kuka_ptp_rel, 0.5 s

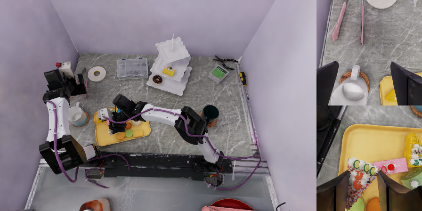R joints 65 125 96 -16 -37 -30, 152 229 88, -30 77 -57, 93 35 -2, 43. L joints 24 71 60 -30 11 9, 326 423 193, 76 13 -64, 17 -99 0, 82. Camera -161 -13 972, 46 1 -89, 4 -100 1

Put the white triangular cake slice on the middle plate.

R: PTP_REL {A1 -5.14, A2 -6.37, A3 -6.50, A4 5.52, A5 3.83, A6 3.94}
R: GRIP(27.4)
L: GRIP(82.2)
